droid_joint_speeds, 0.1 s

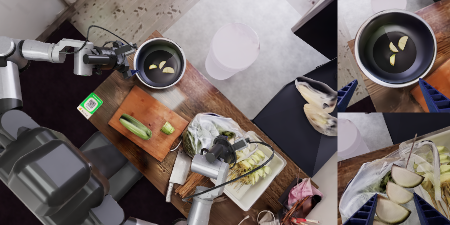R joints -43 -71 27 -99 -53 74 -40, 505 -396 217, 55 -16 -82, -29 -96 -1, 58. L joints -50 69 -45 -114 57 57 58, 477 179 204, 55 -28 -79, -46 -89 0, 102. Camera 367 -153 1325, 4 4 -100, 70 -72 0

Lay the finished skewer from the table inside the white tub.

[0.17, -0.21, -0.14, 0.29, -0.35, -0.31, -0.57, 0.48, 0.00, 0.00, 0.00, 0.00, 0.00, 0.00, 0.00, 0.00]
